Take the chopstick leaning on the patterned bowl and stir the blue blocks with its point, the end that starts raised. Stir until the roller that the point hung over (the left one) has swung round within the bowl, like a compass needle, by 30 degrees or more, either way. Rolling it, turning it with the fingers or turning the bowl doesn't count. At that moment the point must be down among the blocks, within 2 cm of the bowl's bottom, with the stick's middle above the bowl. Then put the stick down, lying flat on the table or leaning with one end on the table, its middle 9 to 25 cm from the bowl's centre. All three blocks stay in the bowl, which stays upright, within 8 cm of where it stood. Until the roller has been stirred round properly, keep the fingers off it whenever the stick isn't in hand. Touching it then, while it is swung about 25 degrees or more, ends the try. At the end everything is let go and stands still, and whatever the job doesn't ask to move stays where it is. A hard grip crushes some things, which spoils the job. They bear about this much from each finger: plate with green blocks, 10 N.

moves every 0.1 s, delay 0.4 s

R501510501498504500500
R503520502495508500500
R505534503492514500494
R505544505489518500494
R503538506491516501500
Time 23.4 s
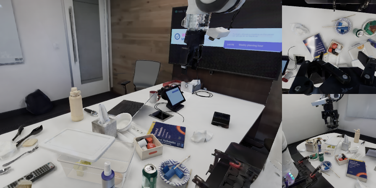C520 R549537418501600509435508424088e626456321

R502540507491517501500
R501542507490518501500
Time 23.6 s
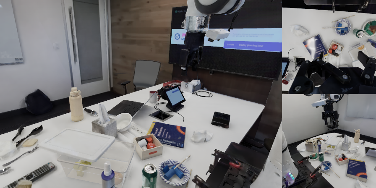C520 R549540417502600507432507427087e625455322

R501536506492516501500
R501540507491517501492
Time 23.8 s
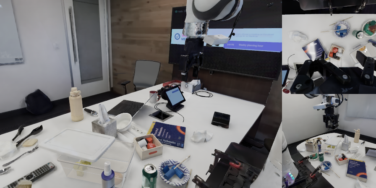C520 R551546417503600502427503432082e622454324

R502542507490519501492
R501537506492517501495
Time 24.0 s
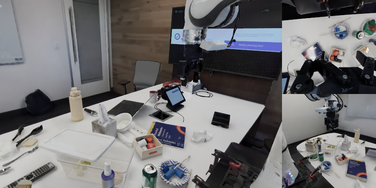C520 R551550418504600498423502436082e620453327

R502540507491518501500
R502542507491520501500
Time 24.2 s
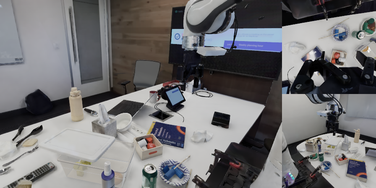C520 R552557418504600491417498444081e616452331

R501536507492517501500
R502539508491518500492
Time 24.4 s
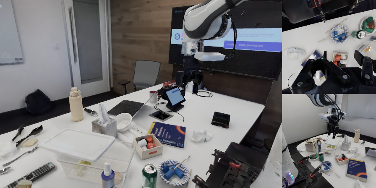C520 R553563419503599486413496451073e613451335

R502541509490519500492
R500535510492517500494
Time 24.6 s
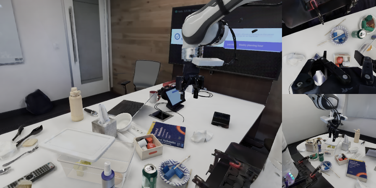C520 R554569419502598481409494458074e610451340

R501539511491518500500
R501542512491519499500
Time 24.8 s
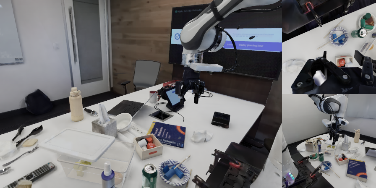C520 R555575419500597477406492466073e607451344

R501536511492517499500
R502540512491518499492
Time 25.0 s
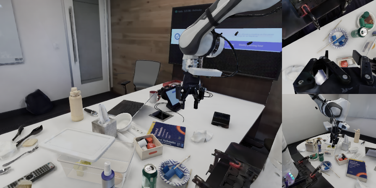C520 R555581419498596472404491474066e603452349

R501542512491519499492
R501537512492517499495
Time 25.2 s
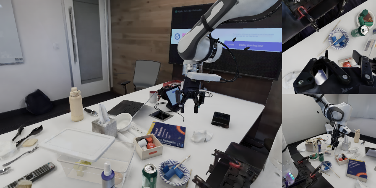C520 R556586420496594467402490483066e600452354

R502540512492518499500
R502543513491519499500
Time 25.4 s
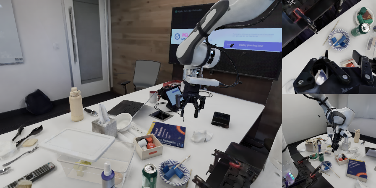C520 R557592420494593463401490491065e596454359

R501538512492517499500
R503541512491518499493
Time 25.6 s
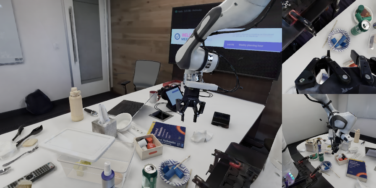C520 R557597421491591459401490500057e593456364

R502544512490519499493
R501538511492516499495
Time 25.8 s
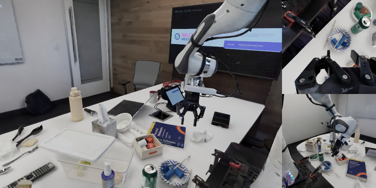C520 R558603421488589456401490508058e590458370

R502541511491517499500
R501542510489518500500
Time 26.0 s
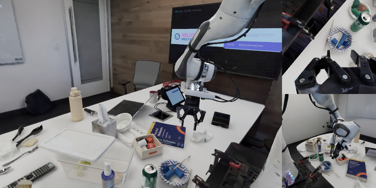C520 R559609422484587453402491517057e587462375

R499536509490517500500
R499535508490516500492
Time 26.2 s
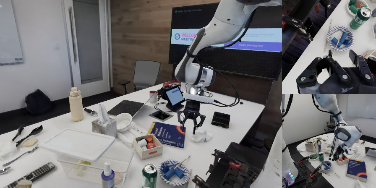C520 R559614423481585451404493526050e585465380

R497531507490515500492
R495527507491514501495
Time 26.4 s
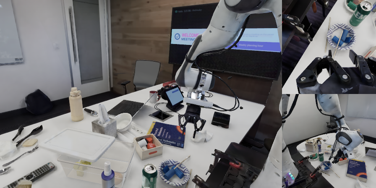C520 R560619423478584450405494531050e583468384

R495523506492512501500
R495515505494509501500
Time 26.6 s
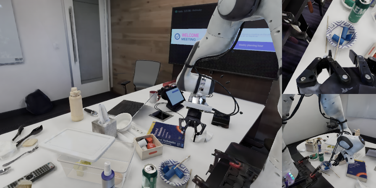C520 R562626424474581448409497541049e581474391

R495512505495508501500
R494509504495508501500
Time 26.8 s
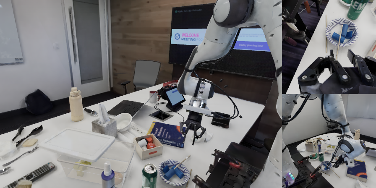C520 R562631425471579446412499547042e581478395

R493508504495508501500
R494507503495508501500
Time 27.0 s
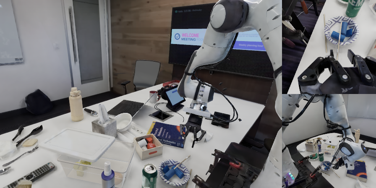C520 R563635425468578446414500551042e581482398

R495508503495507501500
R495508503495507501500
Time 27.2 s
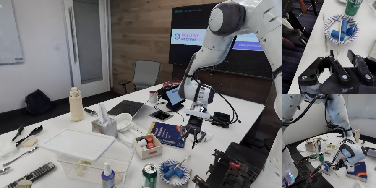C520 R563637426467577445415501553042e581484400

R495506503496506502500
R494504503497505502500
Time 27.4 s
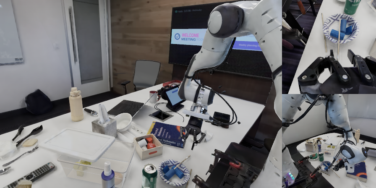C520 R563639426466576445416502555042e581485401

R494501503497505502500
R494498502498504501500
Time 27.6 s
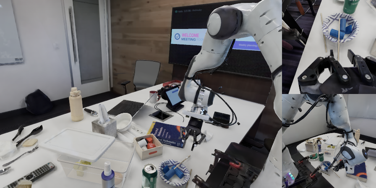C520 R563640426465576445418503557042e581487402

R494497502498503501500
R494497501498503501500
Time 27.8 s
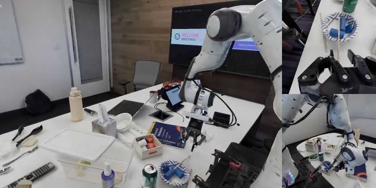C520 R563641426464575444419504558042e581488403

R494497501498503501500
R495498501498503501500
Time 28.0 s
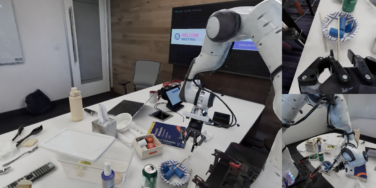C520 R563642427464575444419504558042e581489404

R497499501
hold
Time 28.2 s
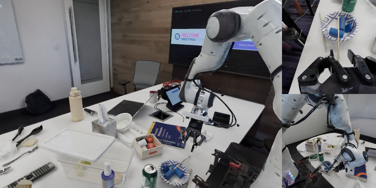C520 R563642427463575444419504559042e581489404

hold
hold
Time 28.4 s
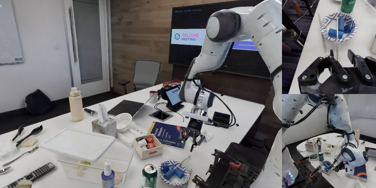C520 R562641427462574444420504560042e581489404

hold
hold
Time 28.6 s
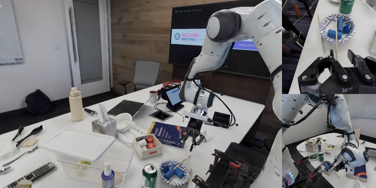C520 R562641427461573444421504561042e582489404

hold
hold
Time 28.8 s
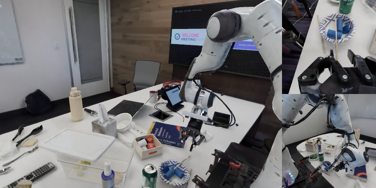C520 R562641427461573444421504561042e582489404

hold
R498508495
R495517491
R492529485
R491539483
R493541485
R495539488503498500500
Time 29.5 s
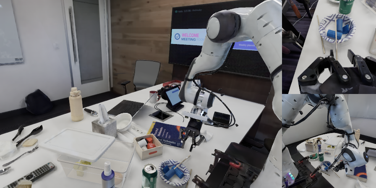C520 R561642426461573444421505561042e582490404

R498530494504498501500
R500522498504498501500
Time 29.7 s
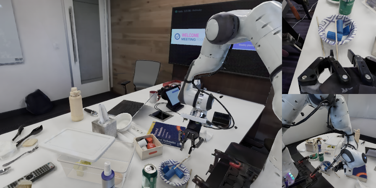C520 R559645424460572443422506562042e581492405

R502513502504498501500
R503508504504498500500
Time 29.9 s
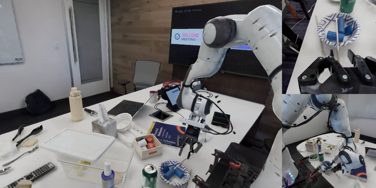C520 R557650421460571442422507562042e580495407

R503505505504498500460
R503504504504498500460
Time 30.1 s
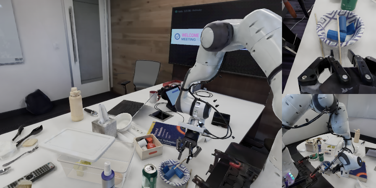C520 R557654419460571442422507562042e579498408

R504504503504498500461
R504504502504498500472
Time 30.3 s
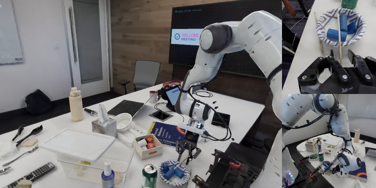C520 R556656418460571442422507562042e578499409

R503503501503499500482
R502502499502499500493
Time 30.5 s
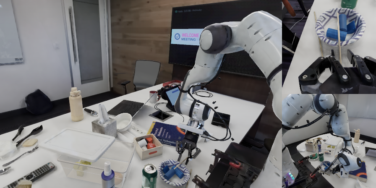C520 R556656419460571442422506562034e578500409

R502501498501500500495
R502501497501500500495
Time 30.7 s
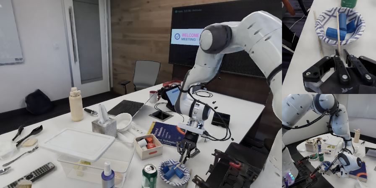C520 R556656420460572443421506562013e578500409

R501501497500500500495
R501500497
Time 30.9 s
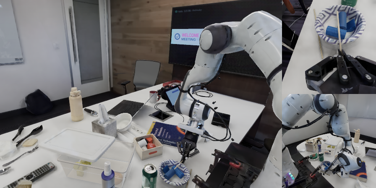C520 R557657420461573444421505561005e578500409

R501500497
R501500497
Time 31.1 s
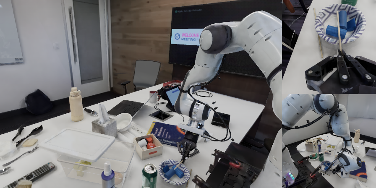C520 R557657420461573444421504561005e578500409

R501500497
R500492498
